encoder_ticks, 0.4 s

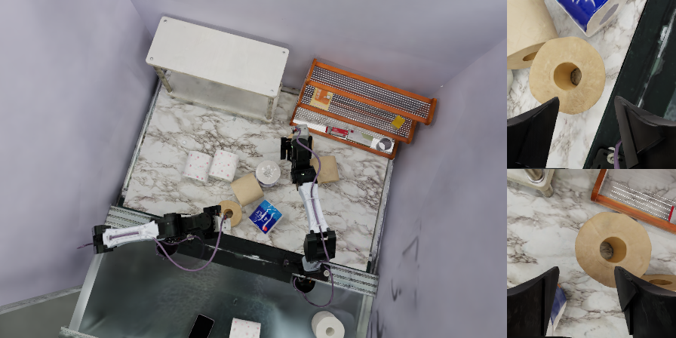R joints 22 106 86 -21 4 3, 467 -120 152, 71 22 -67, 30 -96 0, 70. L joints -66 44 39 -38 2 3, 96 91 148, 27 -68 -68, -94 -35 -2, 69. Camera 98 -43 1522, 17 4 -98, 25 -97 0
2304,3250,3022,1805,2097,2086,70,1298,2548,2496,1613,2070,2084,69

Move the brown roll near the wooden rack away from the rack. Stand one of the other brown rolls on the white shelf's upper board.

2303,3251,3019,1802,2096,2086,69,1298,2550,2495,1634,2081,2078,69
